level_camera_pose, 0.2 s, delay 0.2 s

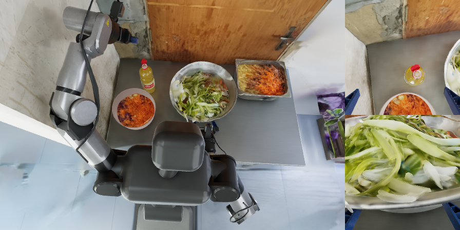R 210 1105 374, -3 27 96, 100 0 3, 101. L -202 655 590, 13 82 56, 98 -1 -21, 101. Camera 1164, 1 94 34, 100 -1 0
R553776343497527596600500503101 L450664397513582556598499479101

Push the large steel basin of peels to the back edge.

R553775350499527596600500501101
